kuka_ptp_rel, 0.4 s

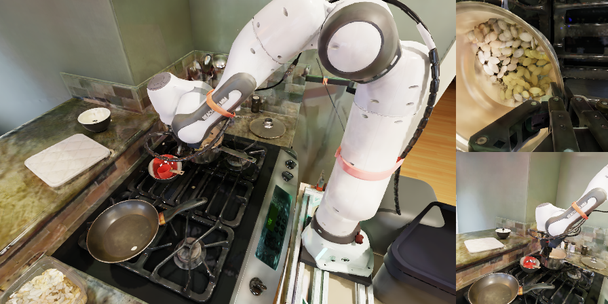R joints -9 4 6 -128 -25 131 16, 529 -83 129, -2 -31 -95, 4 95 -31, 6. Camera 156 477 699, 28 -70 -66, -93 -37 0

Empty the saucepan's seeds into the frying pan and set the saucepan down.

PTP_REL {A1 -0.14, A2 -5.93, A3 0.18, A4 4.21, A5 5.97, A6 -8.46, A7 -6.85}
GRIP(0.2)
